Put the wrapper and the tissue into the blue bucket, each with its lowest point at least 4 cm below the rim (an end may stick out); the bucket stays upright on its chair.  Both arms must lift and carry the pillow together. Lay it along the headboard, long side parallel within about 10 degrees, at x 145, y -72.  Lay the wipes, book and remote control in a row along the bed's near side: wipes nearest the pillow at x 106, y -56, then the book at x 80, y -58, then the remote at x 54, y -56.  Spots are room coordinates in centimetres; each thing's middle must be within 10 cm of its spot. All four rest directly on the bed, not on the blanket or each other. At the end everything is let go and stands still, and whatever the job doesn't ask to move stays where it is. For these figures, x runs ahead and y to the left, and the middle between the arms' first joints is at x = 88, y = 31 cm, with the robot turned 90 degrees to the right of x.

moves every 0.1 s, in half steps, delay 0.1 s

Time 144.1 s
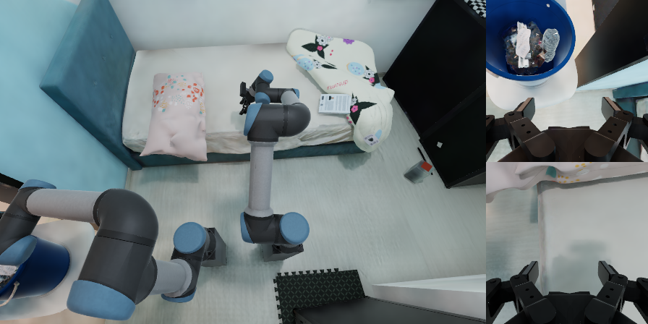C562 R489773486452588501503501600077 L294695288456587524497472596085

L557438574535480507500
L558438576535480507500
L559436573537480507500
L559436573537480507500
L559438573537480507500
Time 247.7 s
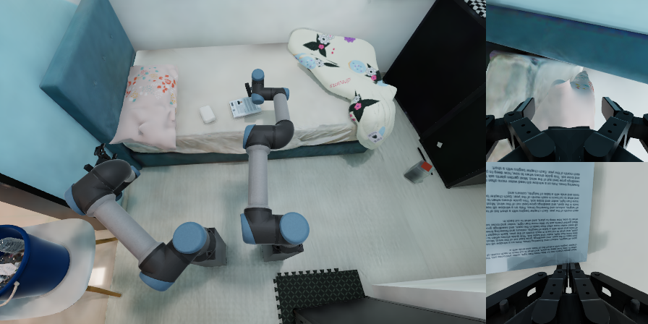C562 R521803538506595530473473592001 L293786423486526596471407521085

R538380476
R539378478
R526422485
R511464496
hold
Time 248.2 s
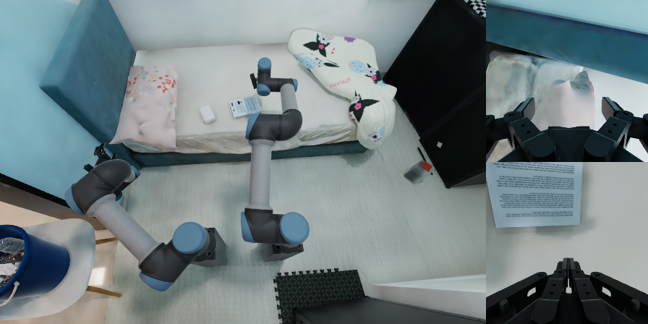C562 R528782534506595530473473592001 L293786423486526596471407521085

hold
R499504498
R499504498
hold
hold
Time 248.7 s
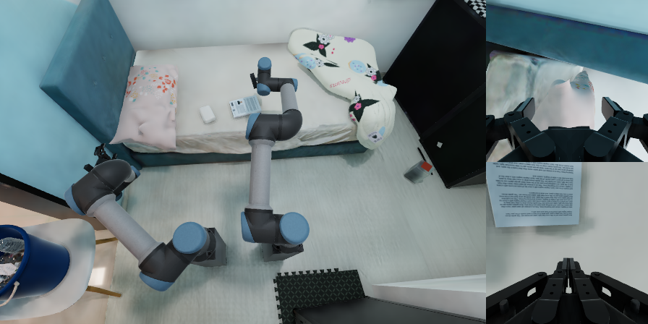C562 R528781534506595530473473592001 L293786423486526596471407521085

hold
R504502499
R519498499501508502499
R543494500501518504499
R567486501503528507499
R591480501504538509499
R609474498505546513499
R627470495506554515499
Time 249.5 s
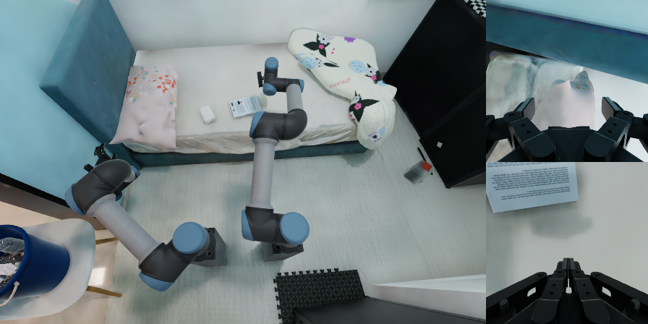C562 R543780534507595530496470595001 L293786423486526596471407521085

R640468489509560516499
R652466482509566518499
R663464476509570518499
R671462469510574520499
R676460460513576521499
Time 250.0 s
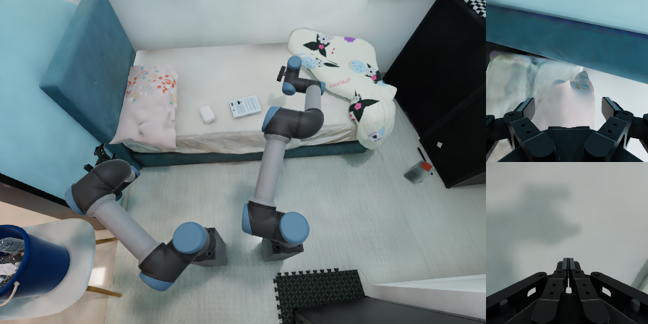C562 R574775530509595531542468585001 L293786423486526596471407521085

R679460452513578521499
R678460444513580521499
R676462439513580521499
R670462430515580522499
R664462426515578522499
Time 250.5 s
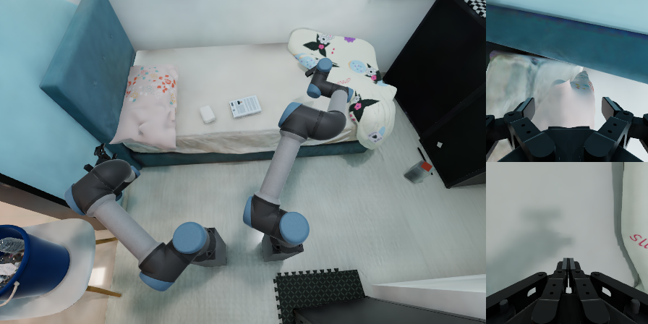C562 R614769518514594532587473541001 L293786423486526596471407521085

R656462423514576520499
R647464420514572520499
R634466421516568517499
R622468421515564516499
R609470427512558515499
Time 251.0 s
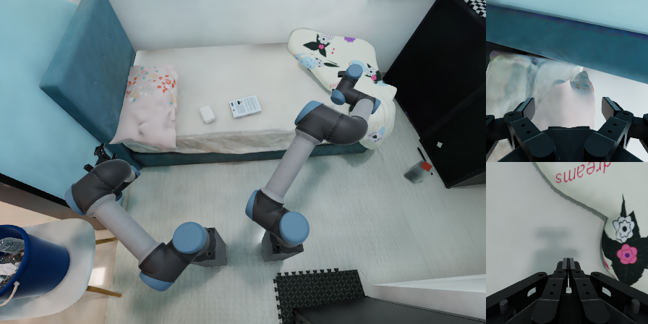C562 R647762500518592534598487483001 L293786423486526596471407521085

R594474433511550513499
R578476441511542511499
R562480451510534509499
R546482464507526506499
R528486478504516505499
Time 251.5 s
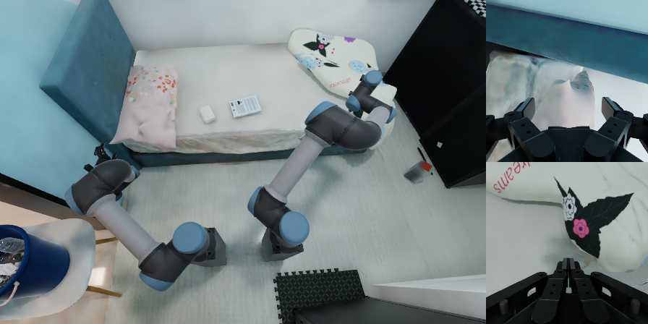C562 R666759486521592534587499450001 L293786423486526596471407521085

R513488490503508501499
R505490496
R502492499
R502492499
R502492499
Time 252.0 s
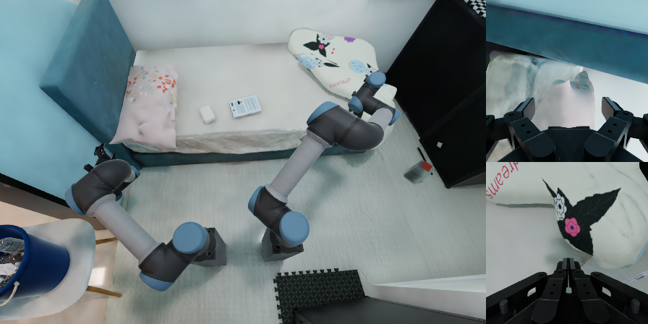C562 R668758484522591534584500446001 L293786423486526596471407521085

R502492499
R502494499
hold
hold
hold
R494502491500498494514
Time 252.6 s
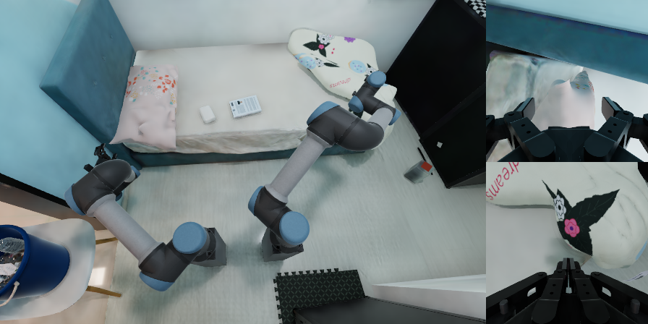C562 R668757484522591534584500445001 L293786423486526596471407521085

R489506483499494487514
R481510475500492483514
R480510476500492483500
R479510480499494486500
R479510480499494486516
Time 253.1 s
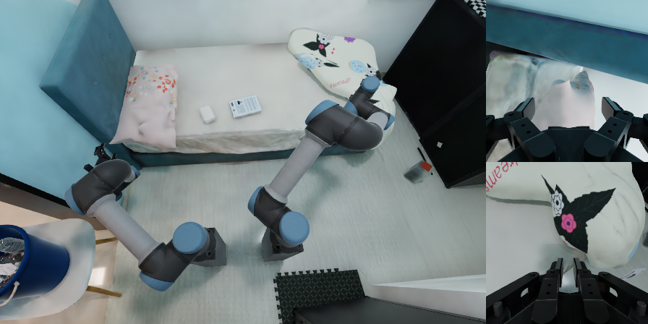C562 R666759480530589535585492448015 L293786423486526596471407521085

R479510480499494486516
R476512477500492485516
R477512479500492485500
R477510481500492485500
R479510480499494486516
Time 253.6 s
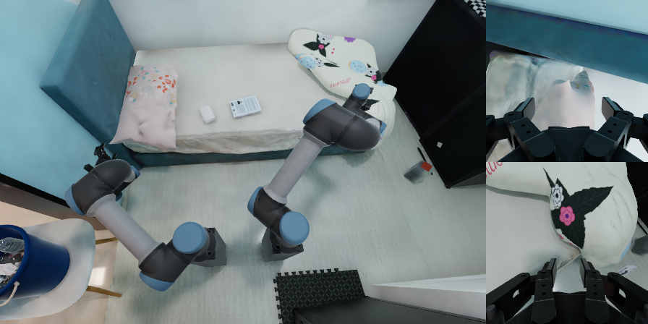C562 R663761474538585537586482452031 L293786423486526596471407521085

R477510479499494486516
R476512477498492484515
R476512477500492483500
R479510480500492485500
R477510481500494485516
